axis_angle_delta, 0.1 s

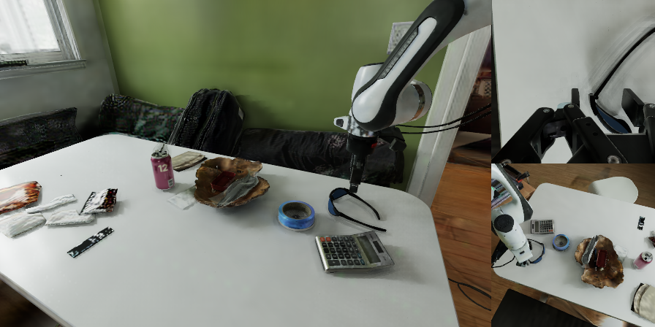R 543 -112 51, 0 -1 -100, -46 89 -1, 50. Camera 247 561 453, 69 -58 -44, -65 -76 -2

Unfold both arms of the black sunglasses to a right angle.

position: 1.0 0.0 -1.8; rotation: 0.30 -0.05 0.95 1.7; gripper: 5.0
